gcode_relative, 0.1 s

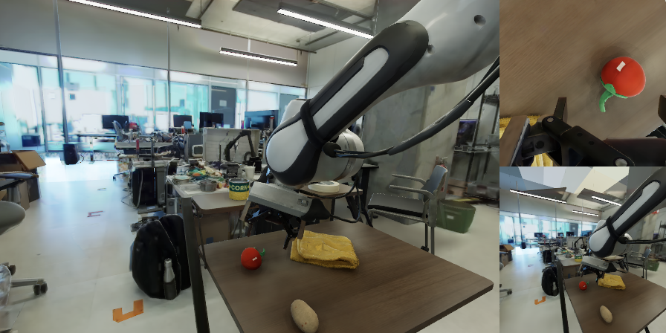R 753 254 77, 25 9 -96, 55 81 22, 89. Camera 263 526 361, 90 -40 -17, -40 -92 4

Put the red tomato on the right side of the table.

G91 G1 X0.0 Y2.3 Z-1.6 A0.0 B0.1 C-0.5 S89.3
